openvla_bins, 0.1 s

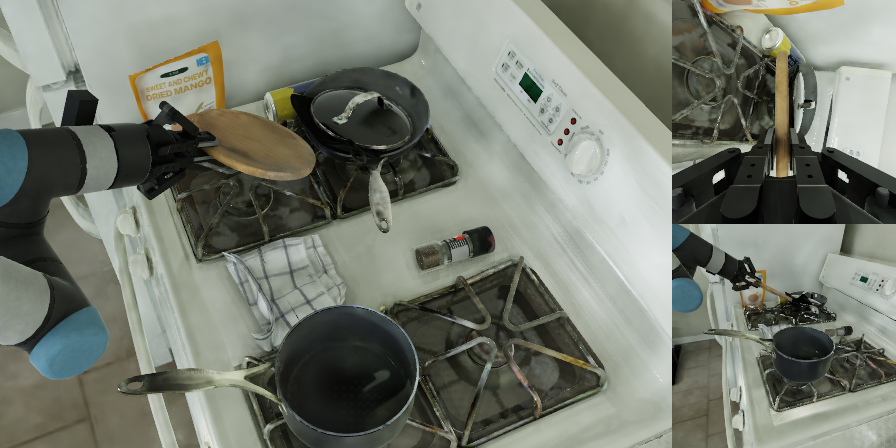R -175 -100 926, 61 -16 78, 36 -82 -45, 12. Camera 866, 0 -61 -79

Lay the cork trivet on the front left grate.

123 127 130 129 129 128 0
